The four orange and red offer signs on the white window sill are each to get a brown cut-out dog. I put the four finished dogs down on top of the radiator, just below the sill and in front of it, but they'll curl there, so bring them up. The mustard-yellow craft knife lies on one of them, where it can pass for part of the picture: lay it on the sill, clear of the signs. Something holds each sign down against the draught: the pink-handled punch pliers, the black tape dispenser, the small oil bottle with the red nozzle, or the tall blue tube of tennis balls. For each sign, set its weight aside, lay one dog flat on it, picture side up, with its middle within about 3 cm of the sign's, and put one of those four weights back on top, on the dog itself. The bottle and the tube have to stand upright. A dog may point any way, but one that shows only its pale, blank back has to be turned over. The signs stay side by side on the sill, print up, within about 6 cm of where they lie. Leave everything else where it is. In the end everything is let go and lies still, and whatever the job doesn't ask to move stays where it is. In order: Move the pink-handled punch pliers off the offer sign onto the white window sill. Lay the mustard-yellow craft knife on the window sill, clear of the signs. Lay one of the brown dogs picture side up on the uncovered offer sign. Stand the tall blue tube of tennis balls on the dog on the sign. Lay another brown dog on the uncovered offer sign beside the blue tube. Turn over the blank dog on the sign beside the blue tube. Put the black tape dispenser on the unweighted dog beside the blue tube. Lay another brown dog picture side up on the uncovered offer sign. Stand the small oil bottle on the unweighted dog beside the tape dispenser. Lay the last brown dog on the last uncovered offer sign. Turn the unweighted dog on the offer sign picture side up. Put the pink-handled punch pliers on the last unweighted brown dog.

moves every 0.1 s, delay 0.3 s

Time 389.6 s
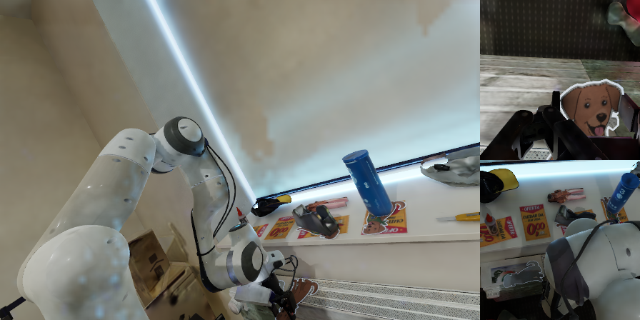C502 R471642407501600499422501563061e457473389

R475425496500499500490
R472419497
R471417497
R471417498
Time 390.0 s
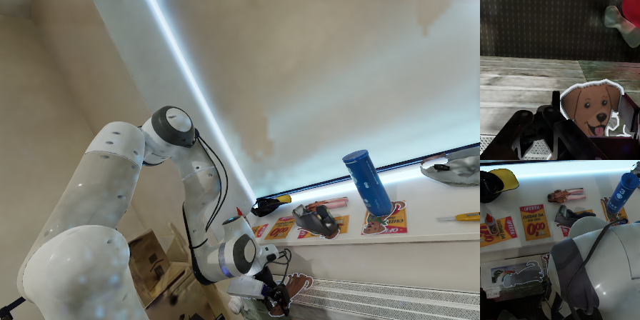C502 R468632406500600499422501563061e453464384

R475418502501499499490
R480418507
R494423520
R507427531503498498490
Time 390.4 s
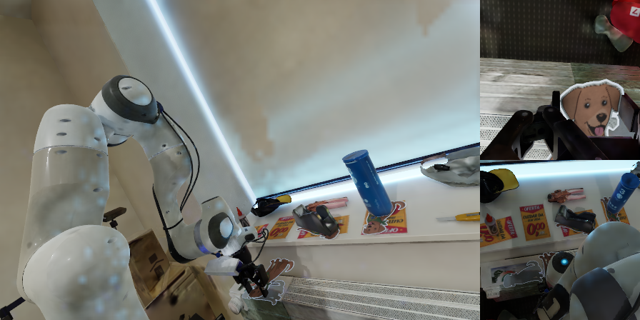C502 R459609405500600498422501562061e441444368

R523443548503497498490
R534459561503497499490
R543479571502497500490
R549496577501498501490
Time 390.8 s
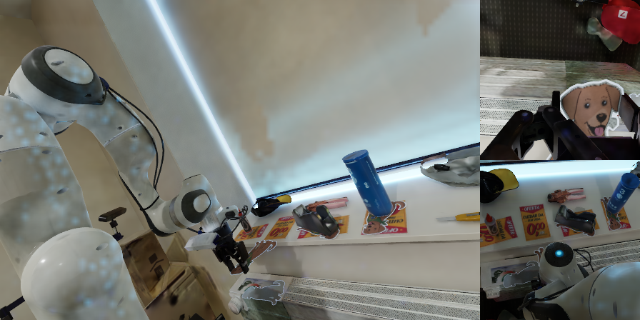C502 R455585411501600498422502563061e426431349

R554510579501497502490
R557520580500498502490
R559525580
R559526580
